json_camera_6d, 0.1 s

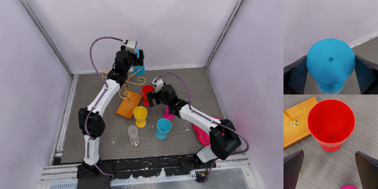R 75 9 943, -51 -35 79, 81 -50 30, 88. L -29 -243 884, 38 -75 54, 93 30 -23, 75. Camera 979, -1 -53 -85
{"right": {"position": [0.075, 0.009, 0.943], "rotation": [-0.291, -0.794, -0.534, 0.811, -0.501, 0.302], "gripper": 0.088}, "left": {"position": [-0.029, -0.243, 0.884], "rotation": [-0.015, -0.586, -0.810, 0.926, 0.297, -0.232], "gripper": 0.075}}

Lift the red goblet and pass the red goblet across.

{"right": {"position": [0.069, -0.007, 0.932], "rotation": [-0.255, -0.771, -0.584, 0.821, -0.492, 0.291], "gripper": 0.089}, "left": {"position": [-0.036, -0.244, 0.871], "rotation": [0.004, -0.570, -0.821, 0.926, 0.311, -0.212], "gripper": 0.055}}
